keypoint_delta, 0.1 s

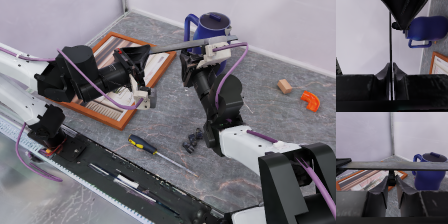R 48 437 535, -33 -27 91, 93 6 35, 16. L -52 415 524, 84 -1 55, 0 100 1, 5. Camera 716, 0 78 62, 100 0 0

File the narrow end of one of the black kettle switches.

R532500507551497518523496501 L498499501500494500500505500
